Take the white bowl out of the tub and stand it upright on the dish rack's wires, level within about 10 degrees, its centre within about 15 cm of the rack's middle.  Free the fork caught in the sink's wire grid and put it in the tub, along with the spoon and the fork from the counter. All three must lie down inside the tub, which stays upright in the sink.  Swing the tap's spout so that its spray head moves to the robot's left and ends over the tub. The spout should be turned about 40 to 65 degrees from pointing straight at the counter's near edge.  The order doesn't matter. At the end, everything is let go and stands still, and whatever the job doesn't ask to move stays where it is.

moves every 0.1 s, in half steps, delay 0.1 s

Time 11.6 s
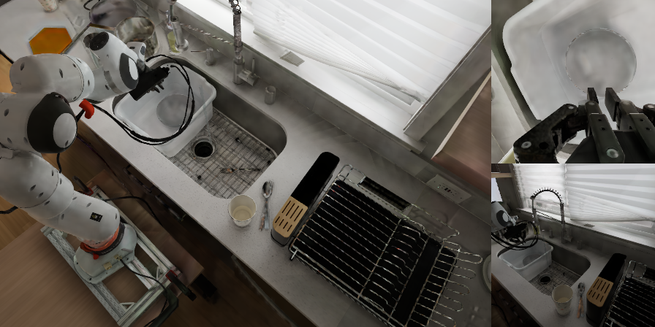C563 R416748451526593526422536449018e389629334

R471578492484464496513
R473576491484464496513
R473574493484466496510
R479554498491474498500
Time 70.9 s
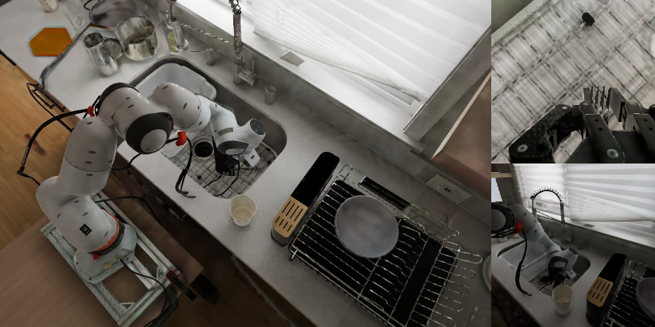C563 R475810391457590494487500599023e432661358

R444434493497500526490
R442422494497500526490
R448408494498502521490
R455400494499502517490
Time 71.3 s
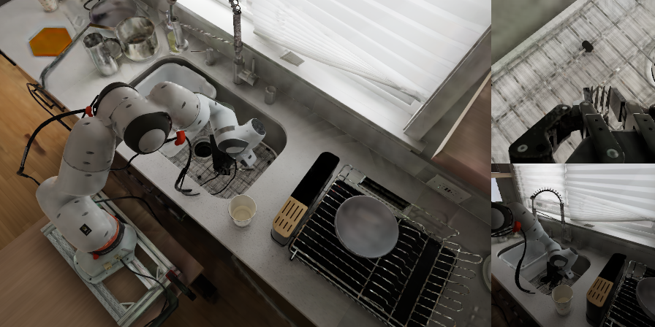C563 R467805391448585492485500599023e431659357

R458384491499502511490
R457370489498504507490
R465392487497504505490
R473420485495502504490
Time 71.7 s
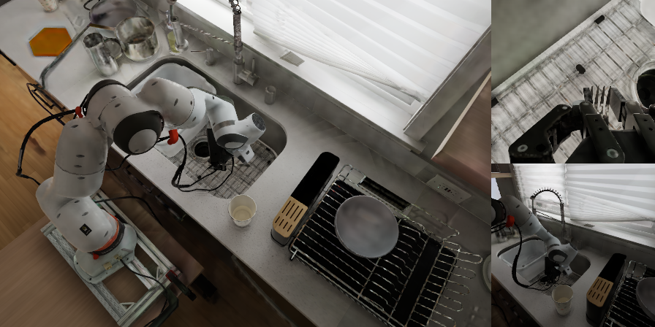C563 R464792392444583495486497599023e427653353

R479448483492502502490
R484468482490502503490
R487476483490502503490
R489476484490500503490
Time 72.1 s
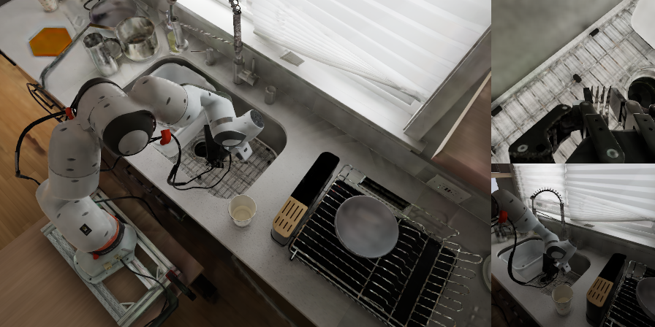C563 R462789391444582495486497599023e425649351

R493476490492500500490
R496480495
R498486499
R498494499
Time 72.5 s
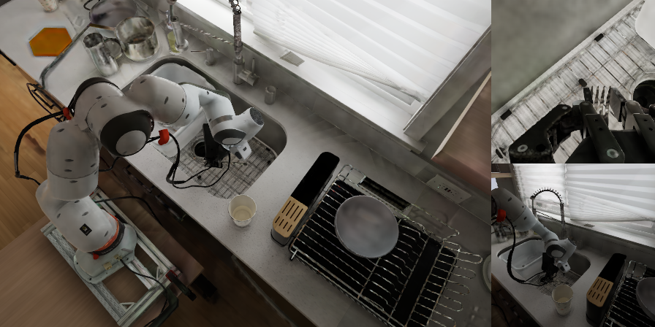C563 R461786389444582492487500599023e424648350

hold
R498506501
R501506502
R501506504
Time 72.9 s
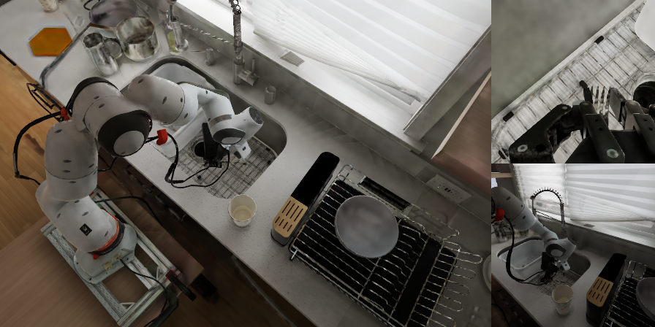C563 R461785389443582492487501599023e424648349

R503504503
R503504503
R505504503
R505504503
R505504503
R495476512501506498490
R486446523501512496490
R473404537500520492490
R459370547499526490490
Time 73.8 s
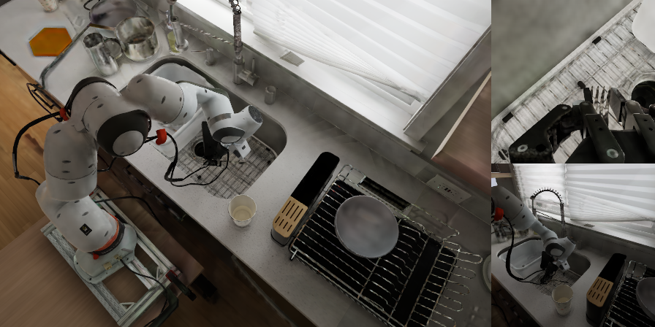C563 R461782392445583493490502600023e421645348

R443348554499530490490
R431342557501532489490
R419358567501534489490
R410376578499536490490
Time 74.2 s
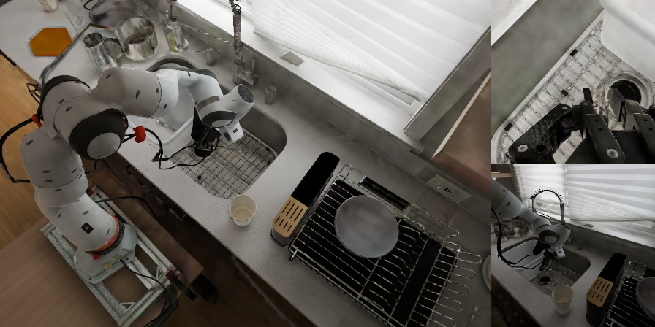C563 R455761402450587499505503600023e411637340

R410414580500532494490
R417448582502530493490
R429474579502528493490
R449490556503522495490
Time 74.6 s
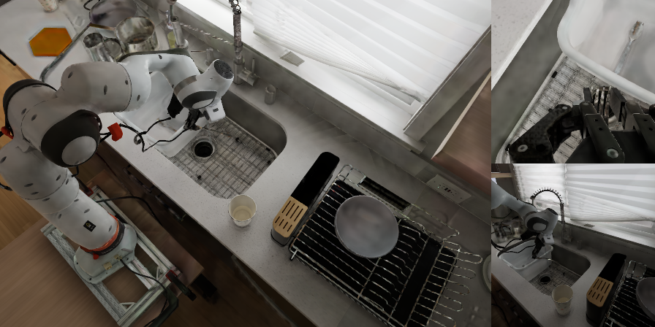C563 R443750414455589504518504598023e402632334

R452498557503520497490
R454500563503522497490
R447500576503522495490
R455500563503518497490
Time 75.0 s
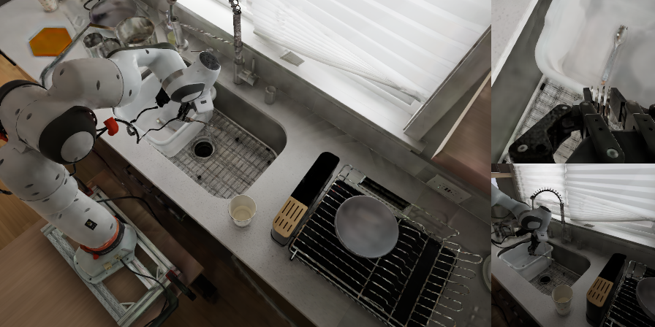C563 R437750423459591507527504596023e400631335

R452500566503518497490
R453502569503520497490
R450504579503522495490
R458506566501518498490
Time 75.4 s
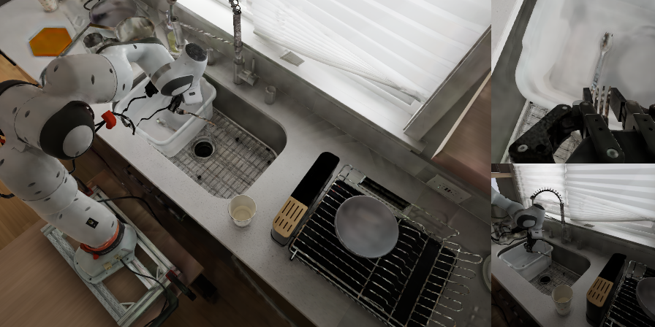C563 R430749432462592510534503594023e398631336

R456508571501518498490
R458508579501520498490
R455506590501520498490
R464504577502516499490
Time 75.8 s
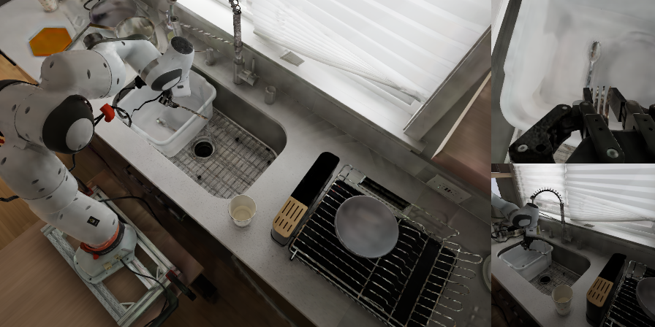C563 R423750441466593512541503591023e397632339

R462506579501516498490
R463506583501518498490
R459508591501520496490
R467508574501516496490
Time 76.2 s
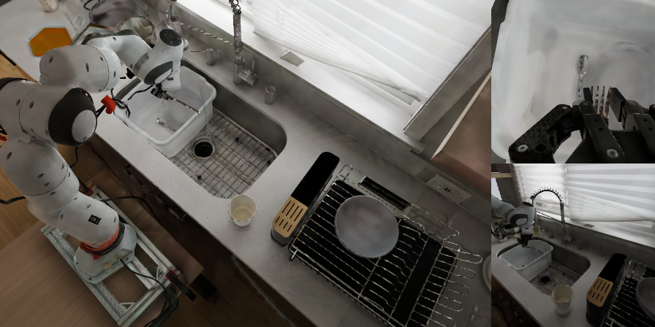C563 R416750452469594515548502587023e396633343

R467518574500516494490
R468526578498518492490
R464534585498522492490
R472530570498516494490
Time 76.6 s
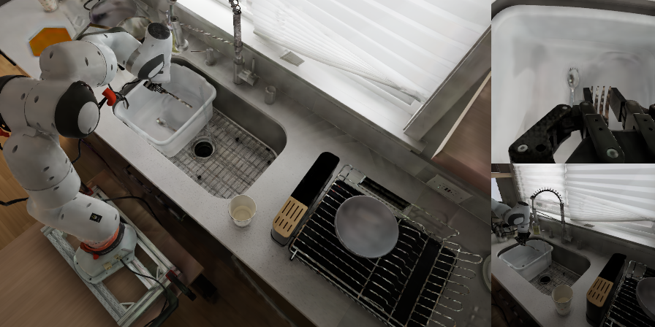C563 R410752461473595517556501583023e395636348

R481552557499510496490
R492570546501506498490
R499588540
R501574533
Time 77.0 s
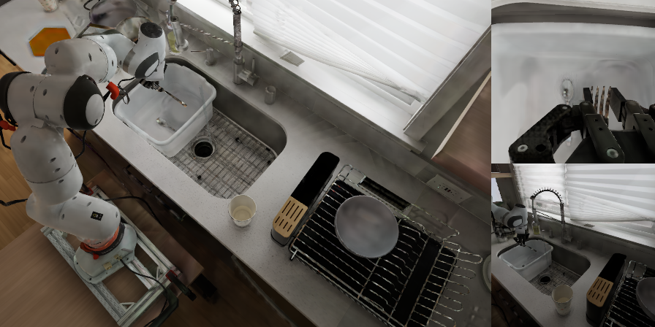C563 R406760467475595518559500581023e396640355

R498578530
R499580527
R499588525
R498572523
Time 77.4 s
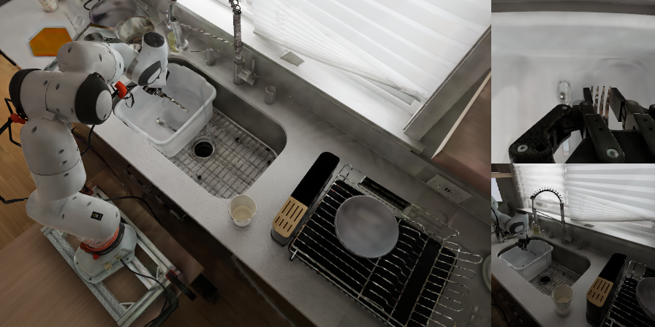C563 R406772468477596517559500580023e397644361

R498578523
R501582525
R501592525505498503490
R501600525505498503490
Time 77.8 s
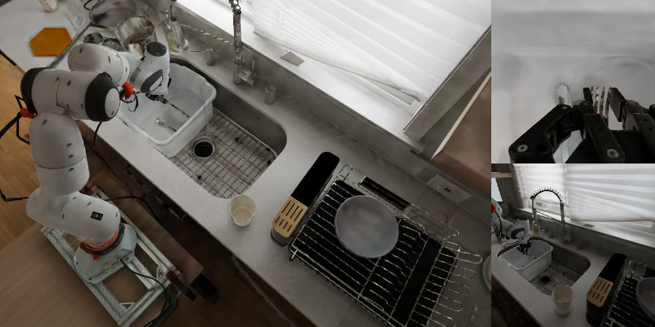C563 R406783469477596516560501580023e399650367

R501604525505498503490
R503584524505498503490
R505574524505498503490
R505564524505498505490
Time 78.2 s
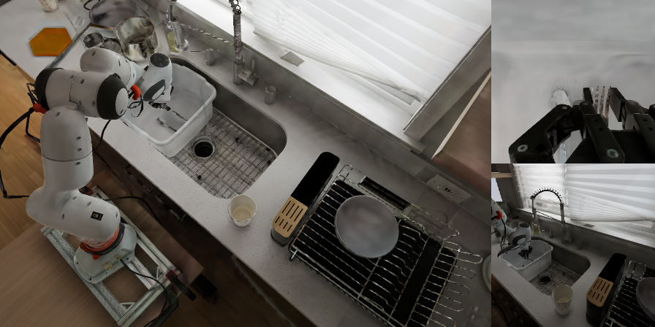C563 R405797469477596516560501580023e400657373

R506550521505498505490
R505546519505498503490
R507540517505500503490
R504536515507500502490
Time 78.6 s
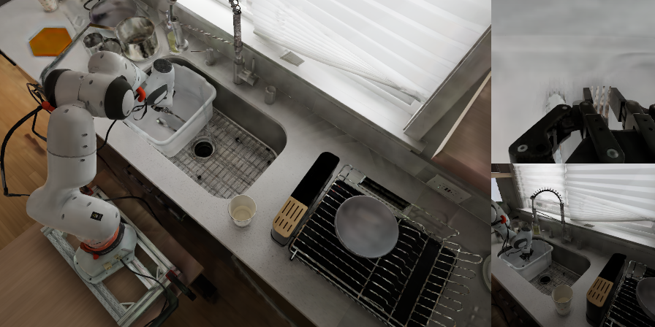C563 R405803470476596516560502580023e401662377

R504532515507498502490
R504524513505498503490
R506520513
R506520513
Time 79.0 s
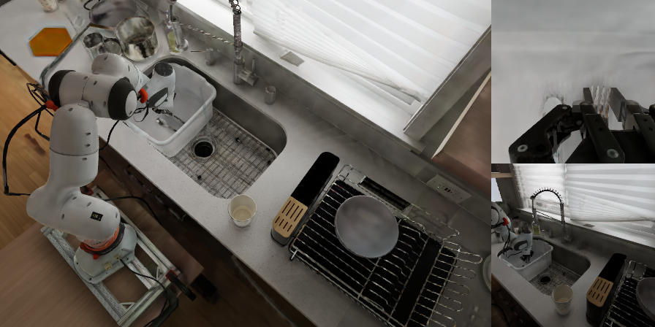C563 R405807470476596516560501580023e402665378

R506522513505498503490
R505524511505498503490
R505520511507498502490
R505514511507500502490
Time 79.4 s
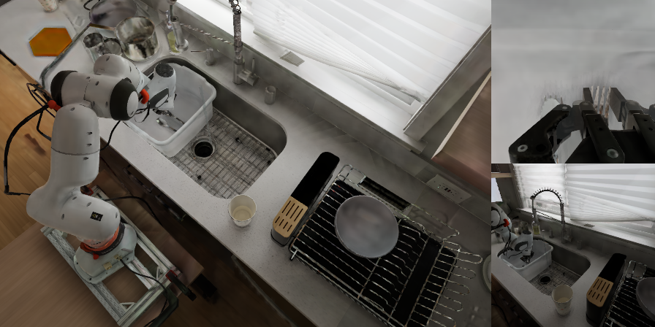C563 R405809471476596516560502580023e402666379

R505510511505500503519
R505506511504500501519
R505506511504498501519
R505506509504498501511
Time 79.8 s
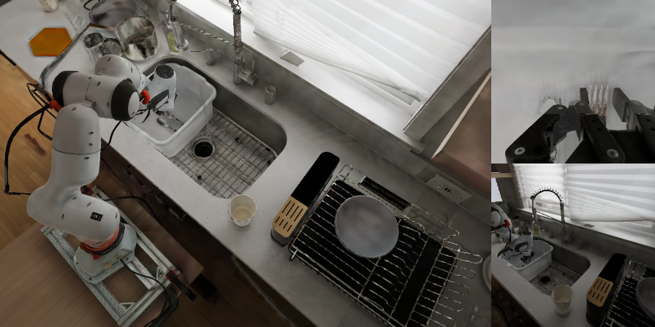C563 R405809471476596517560501580039e403667379

R504506507
R504506505
R503504503
hold
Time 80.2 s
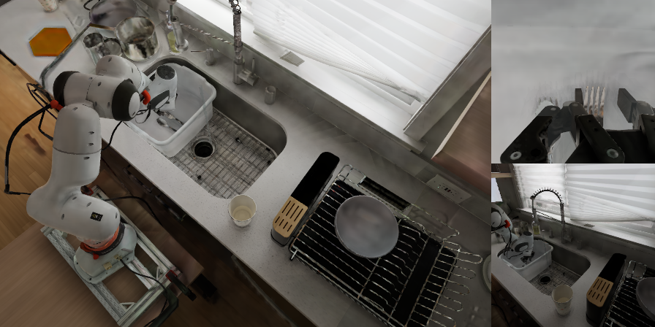C563 R406810472475595518559500581041e403667380

hold
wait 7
R499468498
R499436498
R500392492
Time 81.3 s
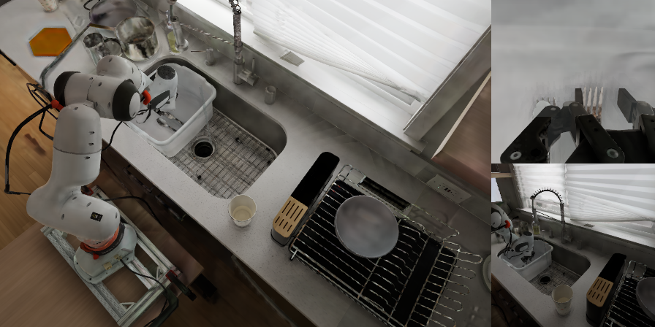C563 R406809473476595519559499581041e402666379

R497358482496496499500
R495338462492490494500
R497330447488486489500
R498334428485482484500
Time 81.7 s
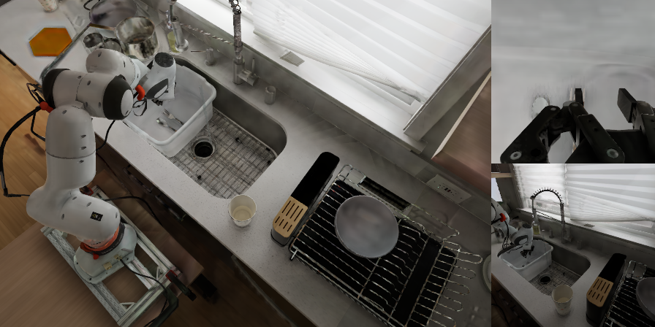C563 R407789476476595520555496584041e400656372

R501342415484480482500
R509354400484480482505
R516362387484480482505
R526374372484482480513
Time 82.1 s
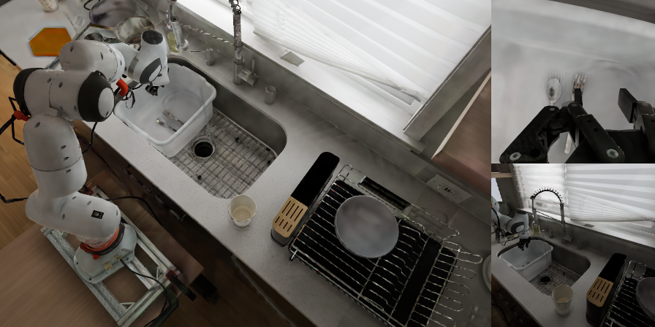C563 R407766468481597514543496590047e395643359

R531382362484480480509
R534394351486480481516
R524428381488486487509
R525432376490484486507
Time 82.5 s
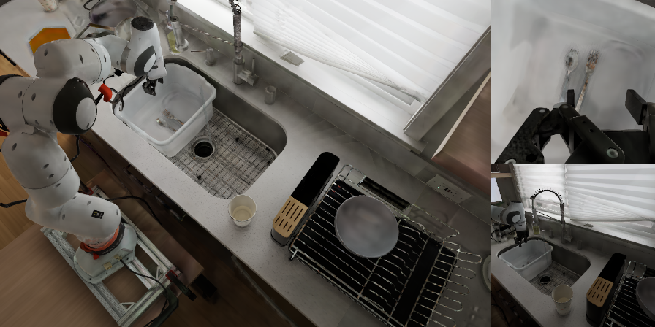C563 R412750454488599508534496594065e393634345

R532434370489482484509
R539424358489478482509
R544414348489478482516
R532432379492484486509
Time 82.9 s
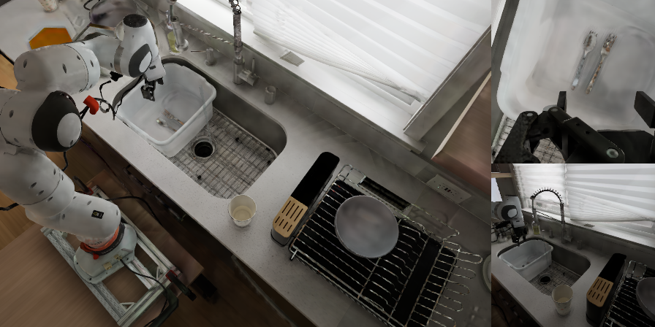C563 R417740440494600504525498597076e390629331

R533432376492484486507
R521458407493488490500
R515478429493492491500
R509494452494496493500
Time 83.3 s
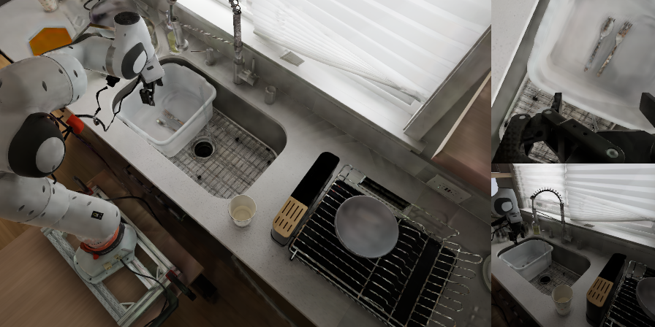C563 R420731429498600503519497598084e387626320

R509502464493498496500
R508506471493500496500
R509504473493500496500
R508502477
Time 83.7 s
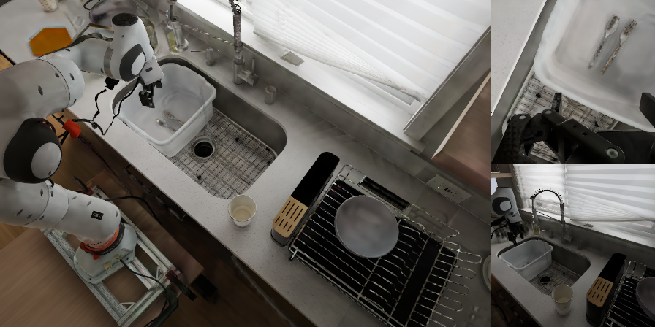C563 R421732427499600501517499598084e387626317

R506498484
R504496491
R501496496
hold
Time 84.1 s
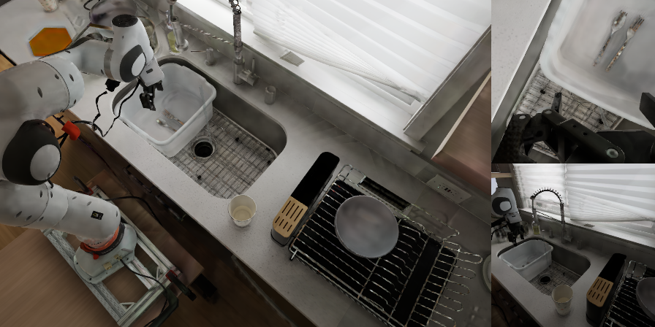C563 R421732424500600500517500599084e387626316

hold
hold
hold
hold
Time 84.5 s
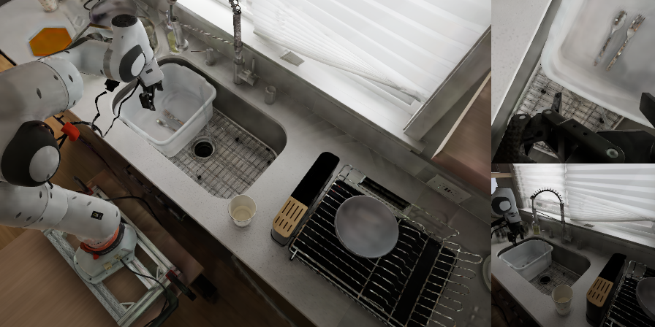C563 R421731424500600500518500598084e387626316

hold
hold
hold
hold
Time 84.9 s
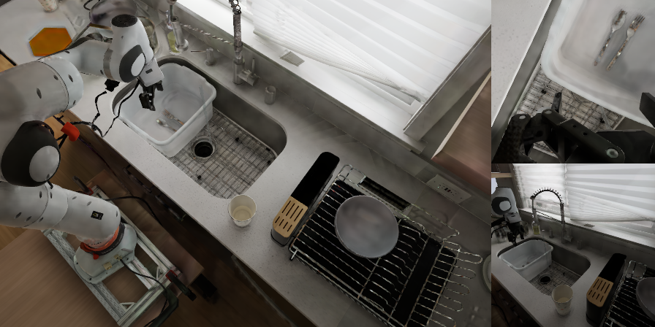C563 R421731424500600500518500598084e387626316

hold
hold
hold
hold
